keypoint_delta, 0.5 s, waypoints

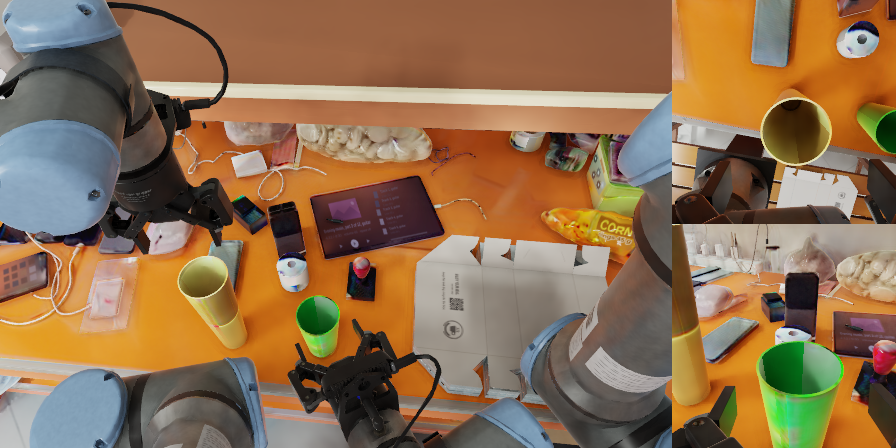R -47 655 297, -38 31 87, 92 0 40, 87. L -222 477 345, 0 100 2, 99 0 10, 88. Camera 769, -4 79 61, 100 5 0

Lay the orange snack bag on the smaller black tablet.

R548432550503523493516582459 L500483500496500499505500500
